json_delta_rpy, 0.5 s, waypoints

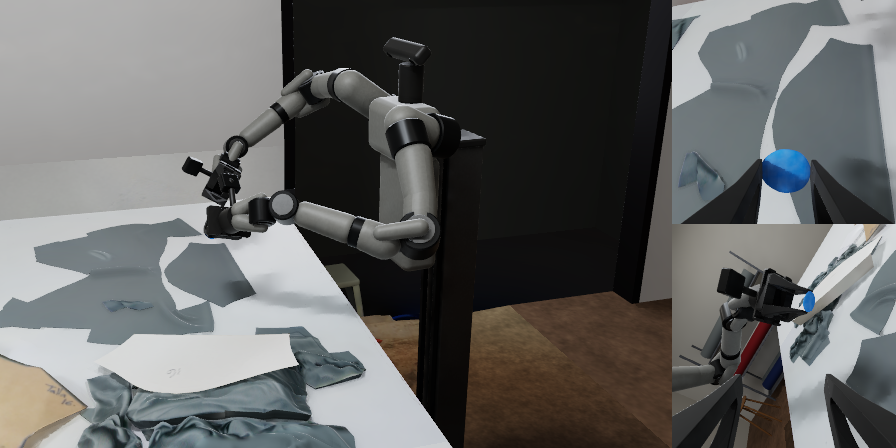R 457 -209 197, 27 96 3, 51 -11 -85, 53. L 527 -4 173, 25 -84 -48, -96 -13 -26, 31. Base. Camera 894 1675 806, -35 -87 -34, -93 37 0

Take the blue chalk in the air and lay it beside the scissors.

{"right": {"position": {"x": 21.6, "y": 63.8, "z": -5.3}, "rotation": {"roll": 13.4, "pitch": 0.0, "yaw": 4.5}, "grip": 0.59}, "left": {"position": {"x": -18.2, "y": -2.2, "z": 24.4}, "rotation": {"roll": -14.4, "pitch": -12.0, "yaw": -7.1}, "grip": 0.30}, "base": {"forward": -0.1, "left": 0.0, "turn_left": 0.0}}
